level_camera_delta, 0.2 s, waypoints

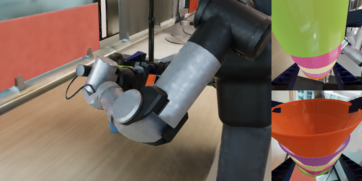R -41 367 1078, -57 -20 -80, 26 -96 6, 98. L 59 397 1057, 54 31 78, 30 -94 17, 77. Camera 618, 0 37 93, 100 0 0

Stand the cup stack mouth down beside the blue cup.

R500501502500500500501 L500500500500500500460
